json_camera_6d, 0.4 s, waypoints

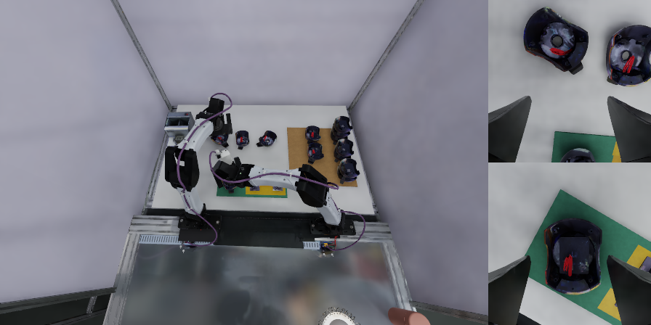R -80 67 965, -33 -16 93, 89 -40 24, 86. L -124 -153 1019, 1 -10 100, 99 -12 -2, 86. Camera 966, -3 -47 -88
{"right": {"position": [-0.080, 0.067, 0.965], "rotation": [-0.332, -0.903, -0.274, 0.886, -0.398, 0.240], "gripper": 0.086}, "left": {"position": [-0.124, -0.153, 1.019], "rotation": [-0.121, -0.988, -0.097, 0.993, -0.119, -0.025], "gripper": 0.086}}

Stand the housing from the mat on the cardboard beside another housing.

{"right": {"position": [-0.073, 0.095, 1.012], "rotation": [-0.398, -0.893, -0.209, 0.883, -0.435, 0.176], "gripper": 0.087}, "left": {"position": [-0.124, -0.152, 1.019], "rotation": [-0.121, -0.988, -0.095, 0.993, -0.119, -0.024], "gripper": 0.087}}
